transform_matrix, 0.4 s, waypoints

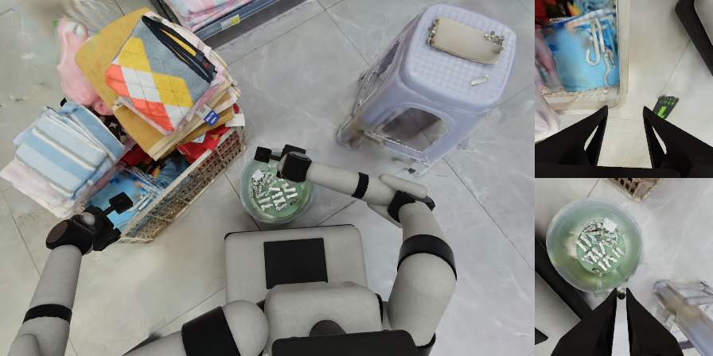R 392 -1 271, 18 3 -98, 92 -35 16, 13. L 214 510 382, -7 0 -100, -76 -65 5, 50. Camera 137 86 1249, 22 -2 -98, -8 -100 0
right matrix: 0.341 0.922 0.183 0.392 0.936 -0.352 0.030 -0.001 0.092 0.161 -0.983 0.271; gripper: 0.013
left matrix: 0.649 -0.758 -0.066 0.214 -0.760 -0.650 0.001 0.510 -0.044 0.050 -0.998 0.382; gripper: 0.050

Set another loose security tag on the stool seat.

right matrix: 0.434 0.858 0.276 0.448 0.900 -0.424 -0.099 -0.125 0.032 0.291 -0.956 0.367; gripper: 0.007
left matrix: 0.648 -0.759 -0.067 0.214 -0.760 -0.649 0.001 0.510 -0.044 0.051 -0.998 0.382
